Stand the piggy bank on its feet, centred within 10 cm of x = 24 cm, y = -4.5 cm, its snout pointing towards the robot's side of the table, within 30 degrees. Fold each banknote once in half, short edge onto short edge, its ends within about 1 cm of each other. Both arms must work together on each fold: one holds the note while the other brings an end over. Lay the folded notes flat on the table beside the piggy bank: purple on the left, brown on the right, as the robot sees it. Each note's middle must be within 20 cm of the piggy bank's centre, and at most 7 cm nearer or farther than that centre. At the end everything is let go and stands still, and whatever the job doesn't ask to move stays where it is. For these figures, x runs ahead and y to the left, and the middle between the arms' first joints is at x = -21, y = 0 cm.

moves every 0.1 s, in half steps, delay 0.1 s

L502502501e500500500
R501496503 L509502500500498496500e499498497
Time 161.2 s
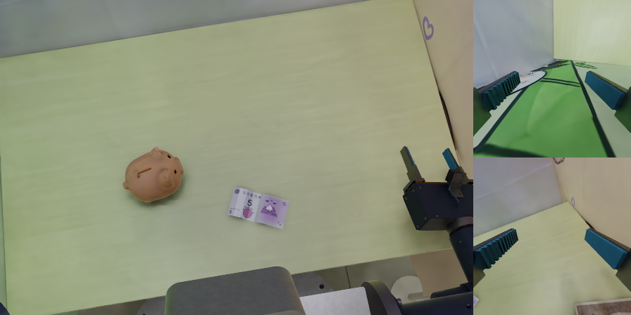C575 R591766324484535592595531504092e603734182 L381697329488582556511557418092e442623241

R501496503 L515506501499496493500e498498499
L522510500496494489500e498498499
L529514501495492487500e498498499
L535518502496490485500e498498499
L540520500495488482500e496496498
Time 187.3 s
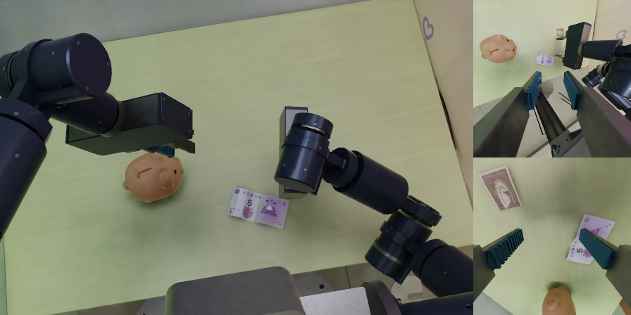C575 R521785318492599506493506400076e576746285 L477713309547588500588453501031e428616248

R465490409497524525500e510536438
R475488429495520520500e509526451
R485492457496512513500e506516470
R495498484e504506488
hold
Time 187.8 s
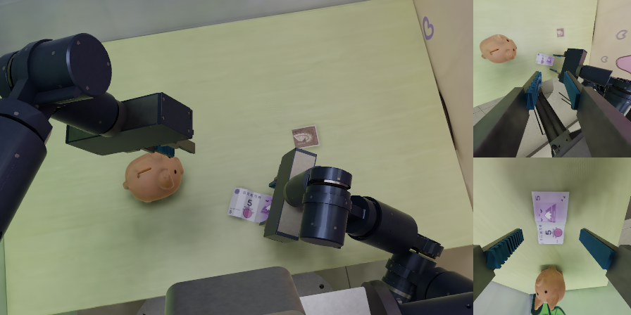C575 R514783300475597507475500403076e579753272 L477713309547588500588453501031e428616248

hold
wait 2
R496526503e504506487
R490576506e516520459
R493586505e519520453
R499544502e509510478
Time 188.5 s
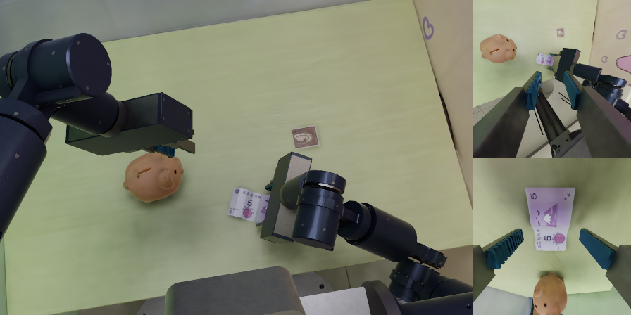C575 R512792301475597507475500403076e581755268 L477713309547588500588453501031e428616248

R500510500
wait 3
R502500501
R503502504
R501502503
R502502501
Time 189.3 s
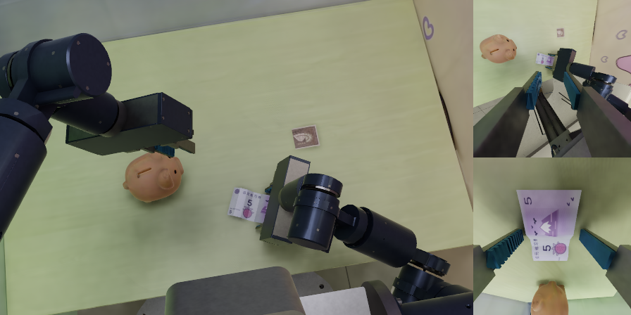C575 R512796301475597507474500403076e582757265 L477713309547588500588453501031e428616248

R502504501
R500504500
R500504500
hold
R500502500
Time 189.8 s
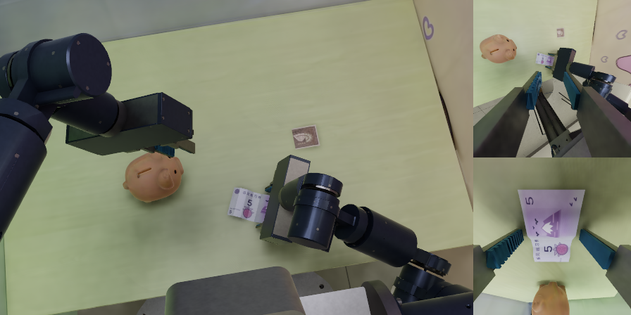C575 R512797301475597507474500403076e582757265 L477713309547588500588453501031e428616248

R500504500
hold
R500502500
R500504500
hold
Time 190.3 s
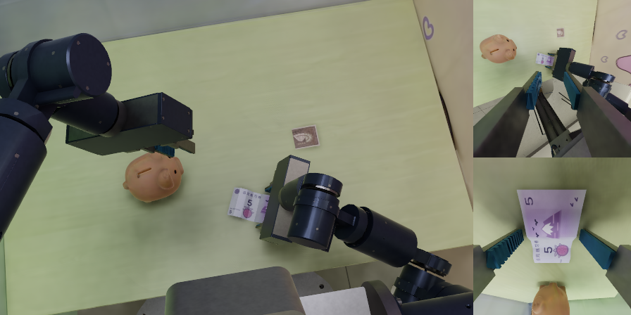C575 R512797301475597507475500403076e583757265 L477713309547588500588453501031e428616248

R500500500
hold
R502500501
R503498499
R503496499
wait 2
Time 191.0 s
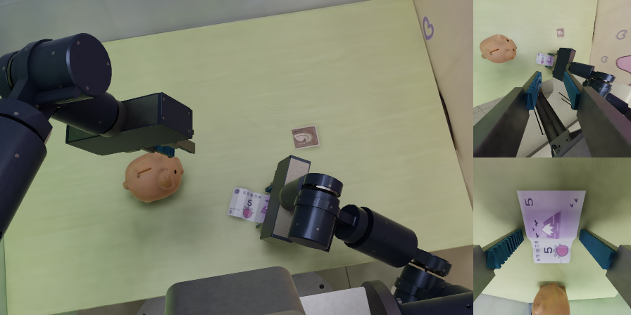C575 R513797301475597507474500403076e583757265 L477713309547588500588453501031e428616248

hold
R500502500500500500480
R500502500500500500480
R500502500500500500495
R500500500500500500495
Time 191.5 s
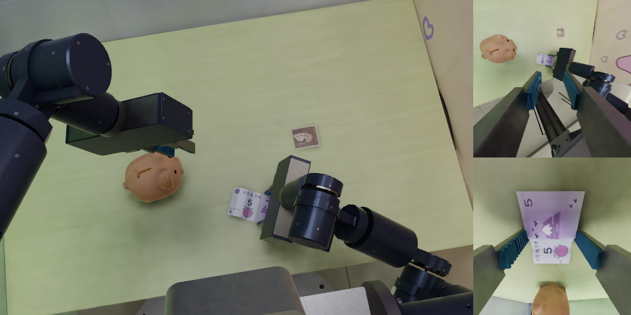C575 R513797301475597507474500403061e583757265 L477713309547588500588453501031e428616248

R500500500500500500495
R500502500500500500505
R493464501499498506500
R486428502501496512500
R475418506501494521500
